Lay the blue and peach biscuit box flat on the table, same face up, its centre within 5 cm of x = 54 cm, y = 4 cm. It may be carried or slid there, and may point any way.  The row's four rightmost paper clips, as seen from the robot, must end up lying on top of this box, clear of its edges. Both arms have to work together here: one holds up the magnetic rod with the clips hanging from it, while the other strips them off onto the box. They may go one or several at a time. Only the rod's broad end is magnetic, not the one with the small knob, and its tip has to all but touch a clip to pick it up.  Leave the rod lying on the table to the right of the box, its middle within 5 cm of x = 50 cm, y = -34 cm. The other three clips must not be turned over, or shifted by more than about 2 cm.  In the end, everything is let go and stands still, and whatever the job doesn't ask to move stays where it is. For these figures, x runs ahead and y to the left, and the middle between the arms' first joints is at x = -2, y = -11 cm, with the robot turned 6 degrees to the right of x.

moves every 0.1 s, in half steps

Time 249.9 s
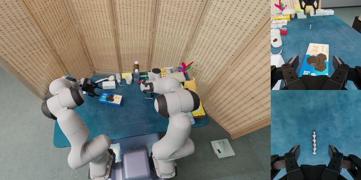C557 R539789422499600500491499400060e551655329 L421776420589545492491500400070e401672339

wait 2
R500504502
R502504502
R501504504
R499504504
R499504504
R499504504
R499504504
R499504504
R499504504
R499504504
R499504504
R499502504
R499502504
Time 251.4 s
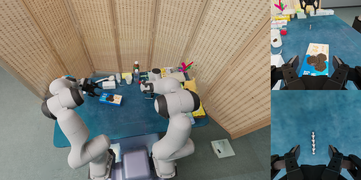C557 R539789421500600499491499400060e551655329 L421776420589545492491500400070e401672339

R499500506
R499500506
R499500506
R499500504
hold
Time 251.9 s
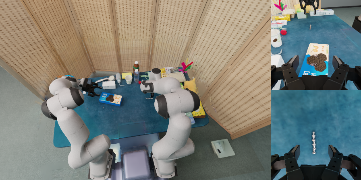C557 R539789422500600499491499400060e551655329 L421776420589545492491500400070e401672339

done
